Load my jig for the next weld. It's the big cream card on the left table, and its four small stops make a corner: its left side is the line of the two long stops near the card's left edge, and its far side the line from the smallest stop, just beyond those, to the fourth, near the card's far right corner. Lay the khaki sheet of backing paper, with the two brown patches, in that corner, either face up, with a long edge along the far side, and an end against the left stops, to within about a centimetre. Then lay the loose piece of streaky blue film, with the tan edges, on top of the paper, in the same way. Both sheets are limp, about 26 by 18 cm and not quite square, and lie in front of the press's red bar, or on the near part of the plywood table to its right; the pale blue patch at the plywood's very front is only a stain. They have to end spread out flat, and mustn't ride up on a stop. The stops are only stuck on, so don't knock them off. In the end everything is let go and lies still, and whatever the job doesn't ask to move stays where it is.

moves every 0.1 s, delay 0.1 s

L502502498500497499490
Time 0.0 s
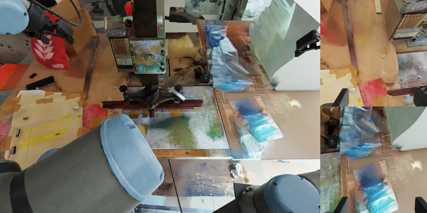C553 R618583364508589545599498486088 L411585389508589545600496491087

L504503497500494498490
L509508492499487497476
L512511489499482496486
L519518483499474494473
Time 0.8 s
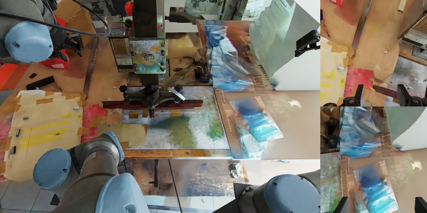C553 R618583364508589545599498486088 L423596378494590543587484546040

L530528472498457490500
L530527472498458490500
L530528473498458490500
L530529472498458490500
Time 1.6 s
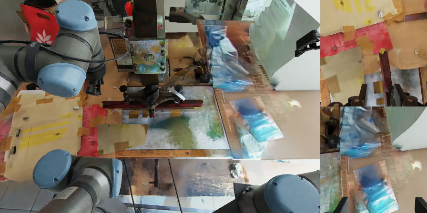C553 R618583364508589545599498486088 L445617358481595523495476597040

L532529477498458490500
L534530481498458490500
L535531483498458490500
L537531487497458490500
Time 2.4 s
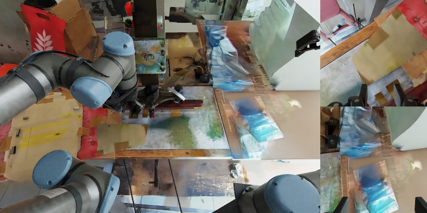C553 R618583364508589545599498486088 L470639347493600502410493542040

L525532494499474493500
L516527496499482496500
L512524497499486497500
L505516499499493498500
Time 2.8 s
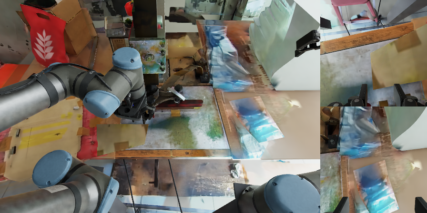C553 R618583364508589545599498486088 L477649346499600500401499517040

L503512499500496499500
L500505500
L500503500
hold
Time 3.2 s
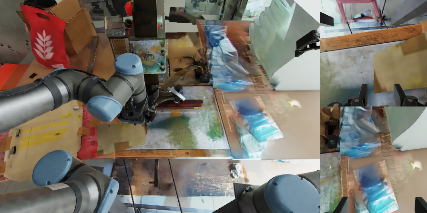C553 R618583364508589545599498486088 L478652346500600500401500513040

hold
L500504500
L500507500
L501516500
L502523500
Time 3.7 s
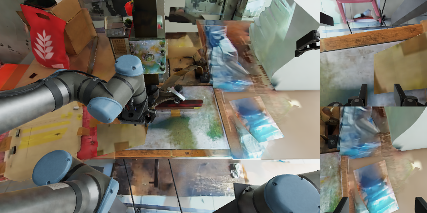C553 R618583364508589545599498486088 L478655346500600500401500513040

L502532500500501500495
L502535499500501500495
L501537499500500500493
L502537499
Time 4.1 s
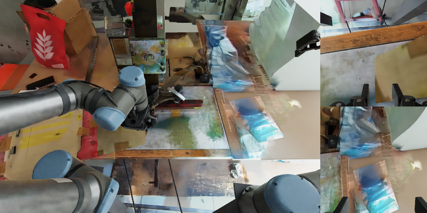C553 R618583364508589545599498486088 L479667346500600500401500514035

L502535500
L502533499
L501527499
L501522499
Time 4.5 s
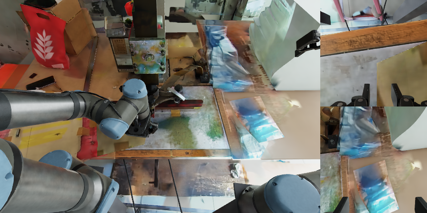C553 R618583364508589545599498486088 L479679345501600500401500513033

L500514500
L500509500
L500505500
L500503500
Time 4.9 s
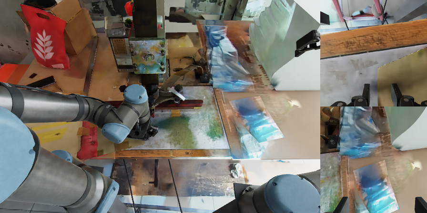C553 R618583364508589545599498486088 L479683345500600500401500513033

L500502500500501500468
L500501500500501500468
L500500500500500500469
L500500500500500500484
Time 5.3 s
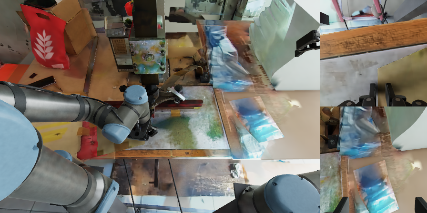C553 R618583364508589545599498486088 L479683345500600500401500514009

L500500500500500500492
L500500500500500500492
L500500500500500500492
hold
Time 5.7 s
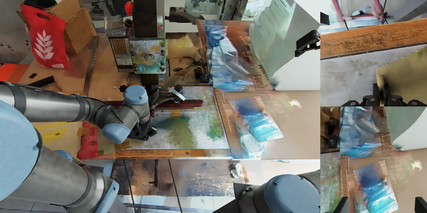C553 R618583364508589545599498486088 L479683345500600500401500514009

hold
hold
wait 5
L499497500
L499495500
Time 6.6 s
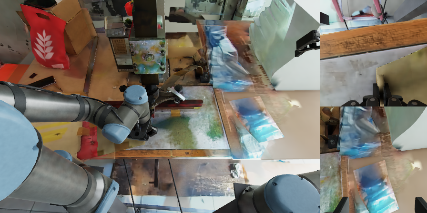C553 R618583364508589545599498486088 L479683345500600500401500514009

L497486501
L496479502
L493467502
L491460502
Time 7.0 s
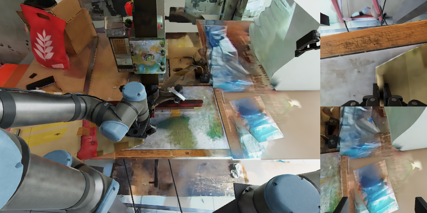C553 R618583364508589545599498486088 L478677345500600500401500514009

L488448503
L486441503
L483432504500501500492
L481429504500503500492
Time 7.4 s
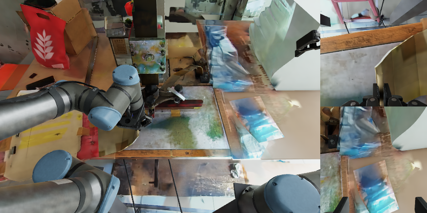C553 R618583364508589545599498486088 L472656346500600500401500514009

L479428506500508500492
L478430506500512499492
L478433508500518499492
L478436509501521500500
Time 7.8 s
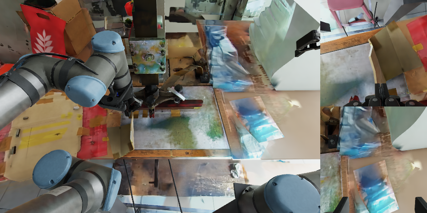C553 R618583364508589545599498486088 L465631348501600499404501528001

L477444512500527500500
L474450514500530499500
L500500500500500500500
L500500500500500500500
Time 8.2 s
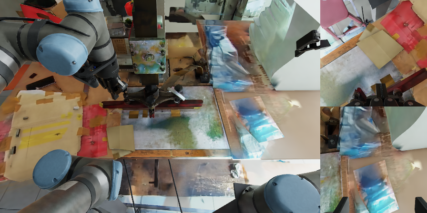C553 R618583364508589545599498486088 L457614352501600499417501555001

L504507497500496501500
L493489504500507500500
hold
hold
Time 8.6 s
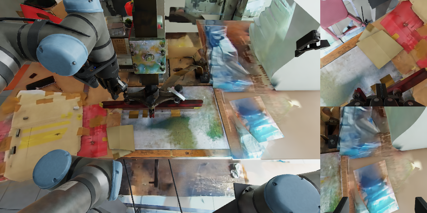C553 R618583364508589545599498486088 L458616351500600499415501552001

hold
L500502500500503500500
L499503500500506500500
L497508499500513500500
L495511498500517500500
L492517496500524499514
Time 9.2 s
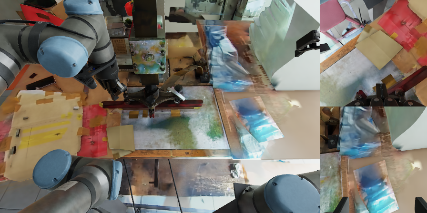C553 R618583364508589545599498486088 L457618351500600499422501563001

L491520496500528499506
L489525495500534499510
L489527495500538500500
L487528495501540500508
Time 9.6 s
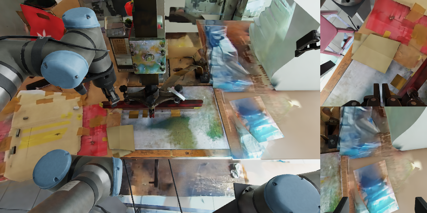C553 R618583364508589545599498486088 L454627349500600498454502589011

L488528495501540500500
L487528495501539500509
L488528494500540500505
L487527495500540500509
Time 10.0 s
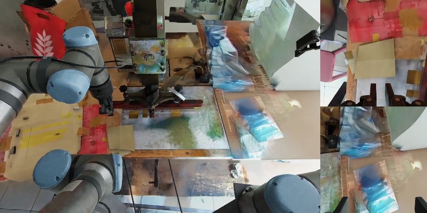C553 R618583364508589545599498486088 L449637347500600499502501600020

L488527495500540500500
L487527495500539500509
L488528494500539500505
L487528494500540500509
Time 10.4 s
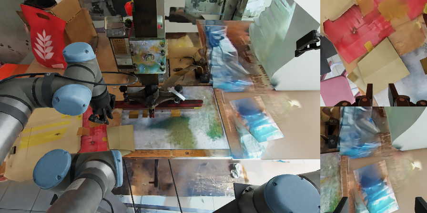C553 R618583364508589545599498486088 L445647344500600499551501586029

L488528495500540500500
L488526495500537500507
L489524495500533499500
L491519496501527499506
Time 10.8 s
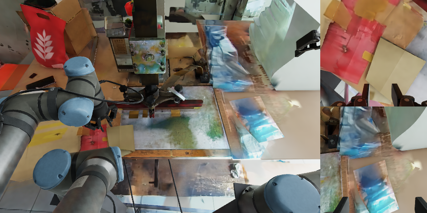C553 R618583364508589545599498486088 L441657342500600499584501553036

L493516497501523500500
L496510499501516500500
L496507499500511500500
L498503500500505500500
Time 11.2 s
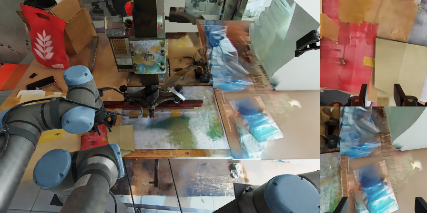C553 R618583364508589545599498486088 L439661341500600500595500532040

hold
hold
hold
hold
